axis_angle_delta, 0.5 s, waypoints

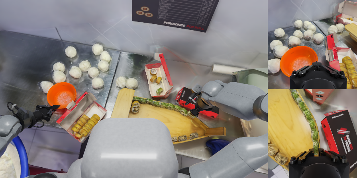R 373 -336 130, 6 6 -100, 74 -67 0, 13. L 409 345 146, 61 -46 -64, -60 -80 0, 0. Camera -22 -46 1253, 43 1 -90, 0 -100 -1

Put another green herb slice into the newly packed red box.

right position: 0.1 0.1 6.8; rotation: -0.11 -0.06 0.99 1.0; gripper: 1.1
left position: 0.0 0.0 0.0
